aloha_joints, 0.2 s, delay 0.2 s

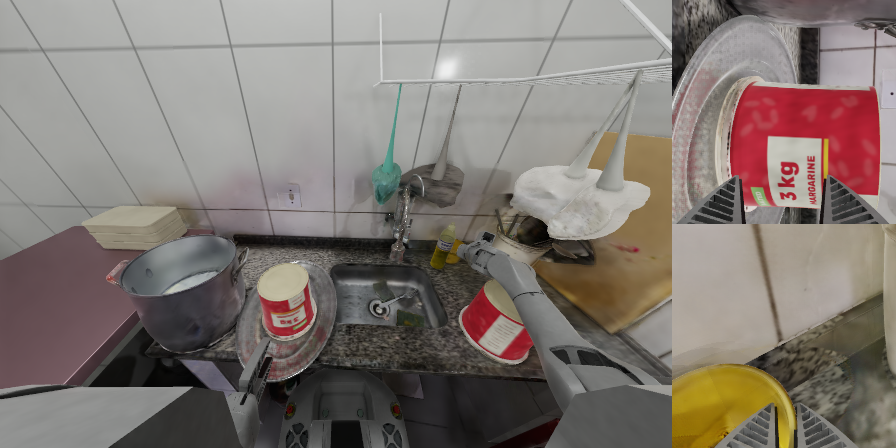R joints -59 -27 8 -79 47 -30 -26, 556 -567 194, 75 -39 -53, -55 -82 -17, 11. L joints 143 48 28 -139 -109 -48 -28, 108 203 249, 95 -4 -30, 30 -2 95, 55. Base. Camera -111 26 774, 84 0 -54, 0 -100 -1
[2.503, 0.836, 0.488, -2.431, -1.910, -0.843, -0.483, 0.45, -1.028, -0.470, 0.137, -1.370, 0.824, -0.529, -0.446, 0.09, 0.000, 0.000, 0.000]

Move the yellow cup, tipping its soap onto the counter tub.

[2.503, 0.836, 0.488, -2.431, -1.910, -0.843, -0.483, 0.47, -1.029, -0.500, 0.165, -1.405, 0.848, -0.583, -0.450, 0.00, 0.000, 0.000, 0.000]
